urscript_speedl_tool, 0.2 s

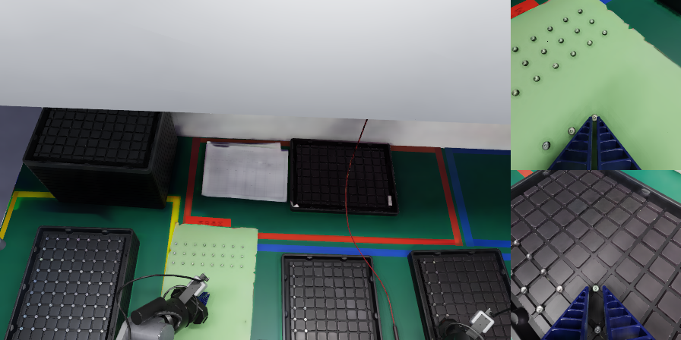R 625 1255 203, 49 71 51, 72 0 -69, 19. L -118 1292 300, 47 71 53, 75 0 -66, 8. Camera 1302, 2 87 50, 100 -2 0

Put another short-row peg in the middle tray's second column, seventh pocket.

speedl(in_tool([0.000, 0.000, 0.000, 0.00, 0.00, 0.00]), a=5) # right
rq_move(209) # right
speedl(in_tool([0.000, 0.000, 0.000, 0.00, 0.00, 0.00]), a=5) # left
rq_move(248) # left
